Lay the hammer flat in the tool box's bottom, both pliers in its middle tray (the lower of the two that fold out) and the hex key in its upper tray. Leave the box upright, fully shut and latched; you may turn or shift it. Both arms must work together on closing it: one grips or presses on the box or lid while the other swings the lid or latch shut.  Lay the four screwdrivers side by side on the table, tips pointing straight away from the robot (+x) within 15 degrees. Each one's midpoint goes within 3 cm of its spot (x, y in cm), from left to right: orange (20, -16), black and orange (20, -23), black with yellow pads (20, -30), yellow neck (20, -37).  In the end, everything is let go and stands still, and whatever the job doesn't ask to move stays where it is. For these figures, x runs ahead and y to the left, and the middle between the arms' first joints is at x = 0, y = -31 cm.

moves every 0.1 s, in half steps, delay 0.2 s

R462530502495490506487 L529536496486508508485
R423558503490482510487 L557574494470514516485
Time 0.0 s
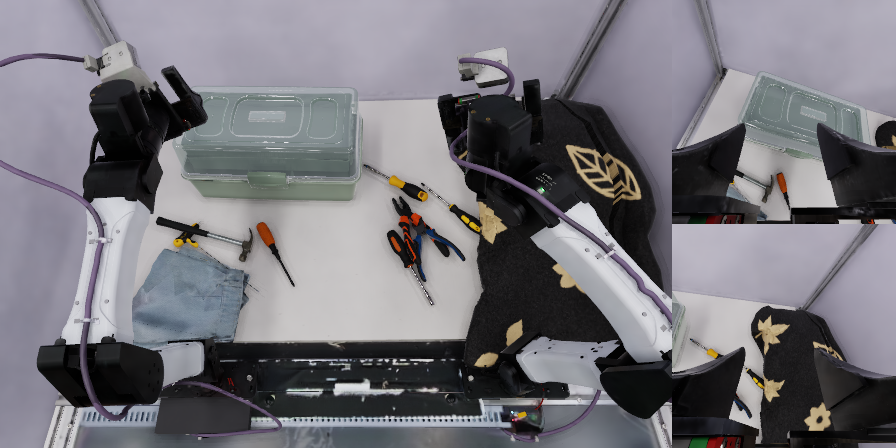C560 R558635382521519596593466486086 L420642395488524596595475518086

R389582505487472516479 L586608491456522521474
R368592507485468520487 L594632490448526527484
R369592509486470525479 L588638489445526529474
R369582509489470530487 L584632487446524531484
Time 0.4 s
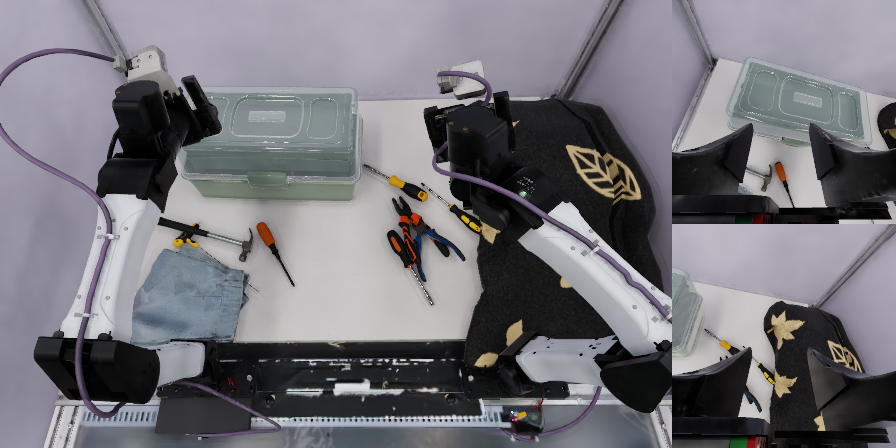C560 R548644382512525596594467496066 L430649395495534594597481512062

R368578507489470532479 L572628488452522529478
R365576507489470532487 L562622491460520526488
R363574506489470532479 L537602508475512517492
R360576506489468532487 L521592522488508511500
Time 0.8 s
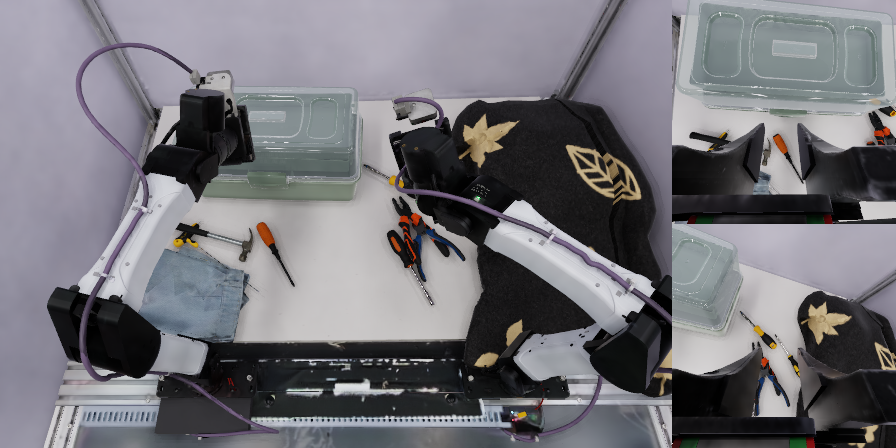C560 R530661383496536593596474514041 L445671394502558582600496501035

R360576506487468531478 L509594533495504506500
R360572506487468534486 L507588541
R366566511489470532479 L505554535506504501500
R374564515490472531488 L507522527507504500500
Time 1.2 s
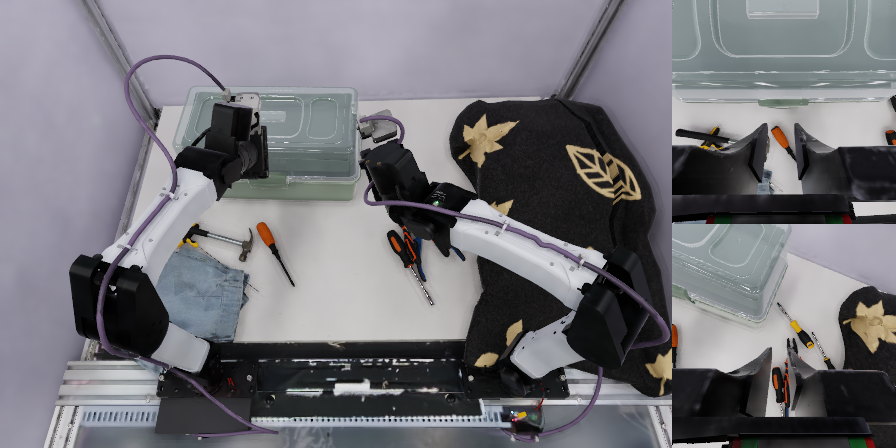C560 R512677383479544587594485530016 L448687394501567574600501497031

R402550535495478528495 L505494521510504500500
R426536552500484524500 L504486517510502500500
R455530568502490520500 L502490513507502500500
R477528582504496517500 L502492510507502500500
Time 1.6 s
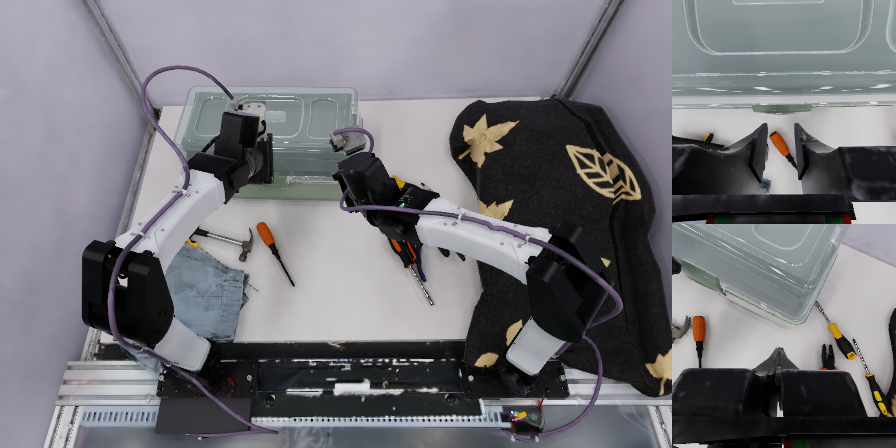C560 R497692385466550579590495542000 L449693397501568574600502496031

R486504566508498514500 L501492509504502499500
R481478545511496512500 L503494508
R474452526514494512500 L501498504
R472444522515494514500
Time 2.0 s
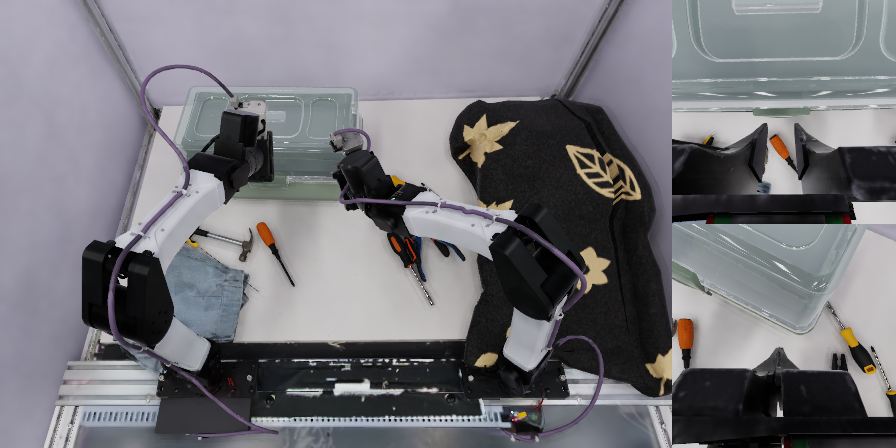C560 R497703393465554576591499543000 L449692398502566575600502496031

R475448520514496512500
R479452519514496510500
R482458515513498508500
R490472510509498506500
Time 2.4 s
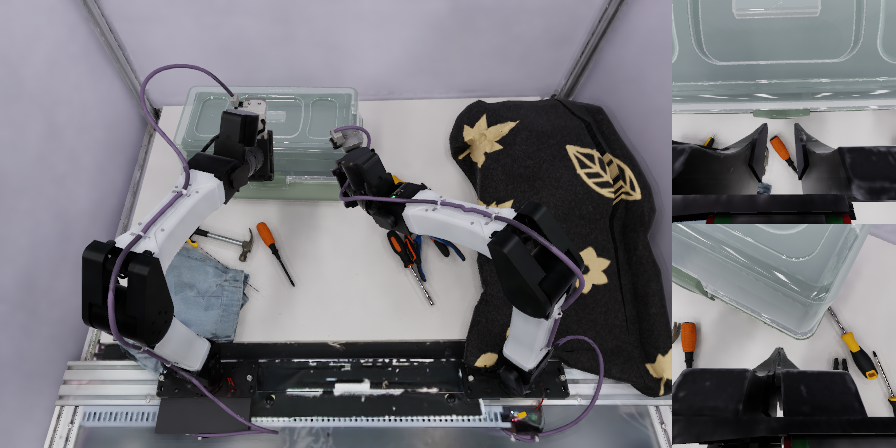C560 R495701394462551577590501544000 L449692398502565576600502496031

R496488505
R500496500
hold
hold
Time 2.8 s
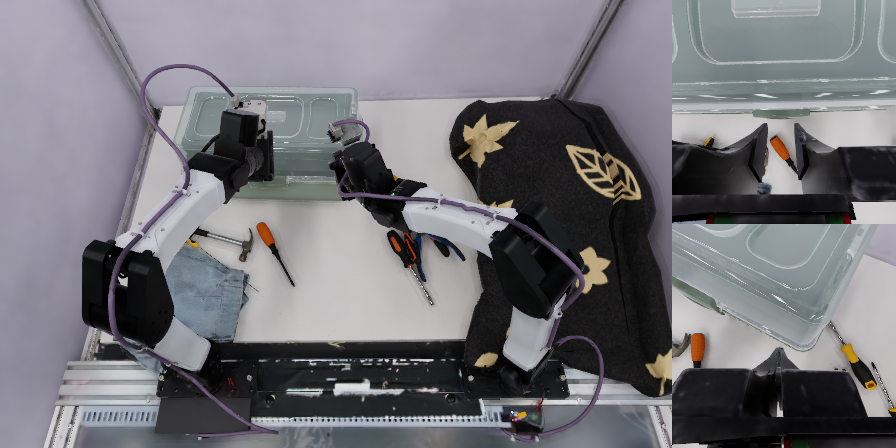C560 R493697396460546579589501545000 L449692398502566575600502495031

hold
L500510507
L499522516
L501534522
L499540523
L502542516
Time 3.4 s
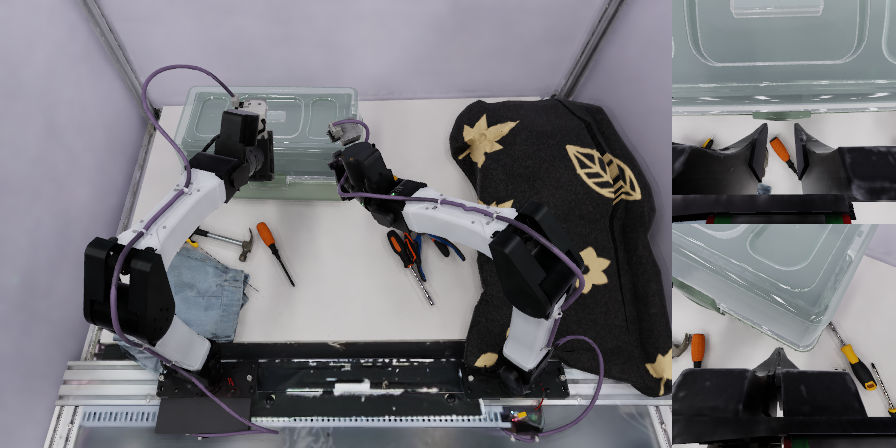C560 R493697397460546579589501545000 L449694399502566575600502496031

L501542509
L500542503
L500542500
L500542500
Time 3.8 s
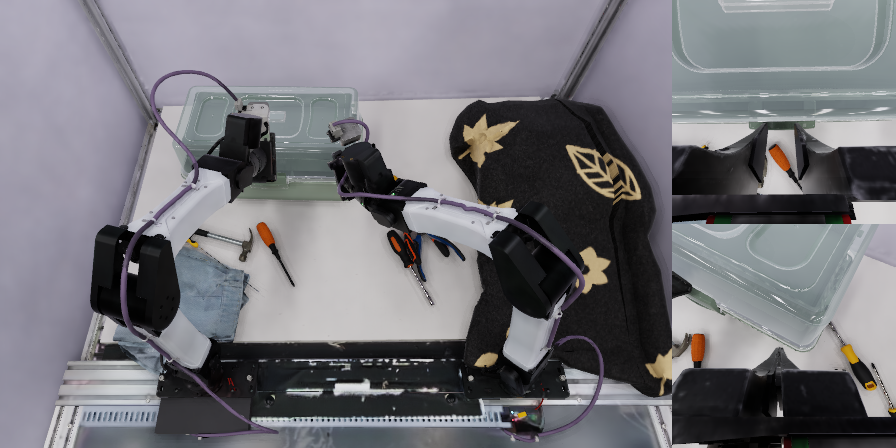C560 R493697397460546579589501545000 L449700402502566575600502496031

L499546498
L499546491
L498546487492500503500
L497546485490500502500
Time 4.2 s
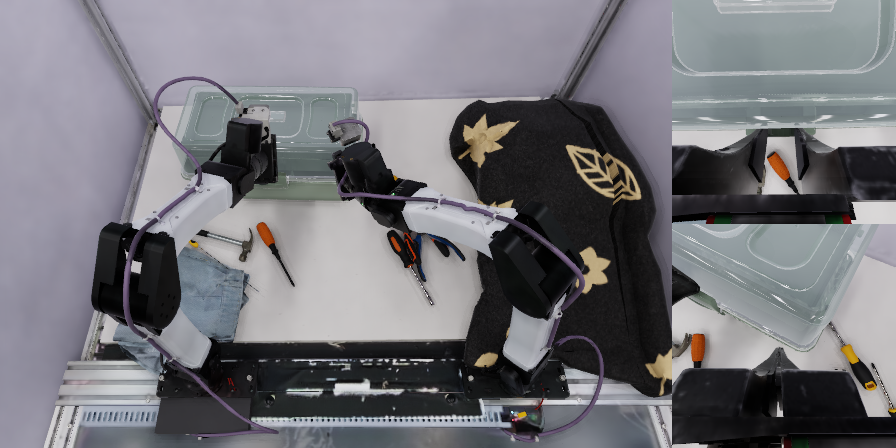C560 R493697397460546579589501545000 L450701404502562578600501496031

L497546482490500502500
L497546482490500502500
L497546482490500502500
L496546481487500502500
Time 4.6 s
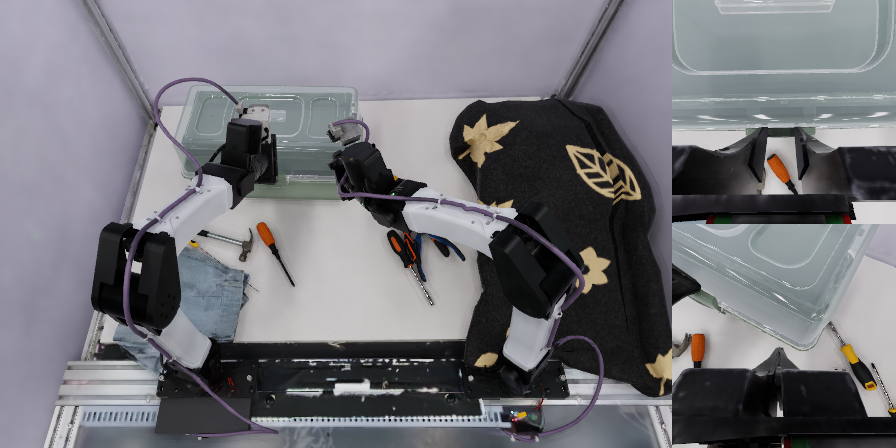C560 R493697397460546579589501545000 L450701405503561579600501496031

L496548481487500502500
L496546481487500502500
L496546481487500502500
R502504499 L495546469488500504500
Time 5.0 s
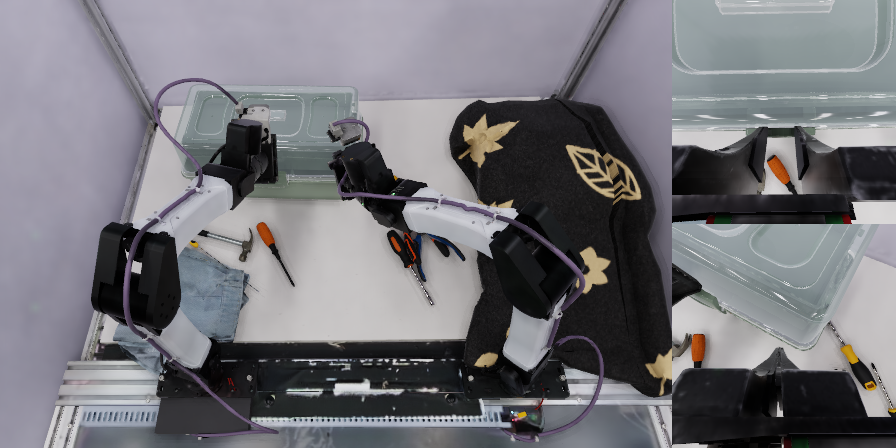C560 R493697397459546579589501545000 L450701405503561579600501496031

R502504499 L493544456490498502500
R502506499 L491548445490498502500
R502504499 L490554434486498505500
R502504499 L487560426483498507500
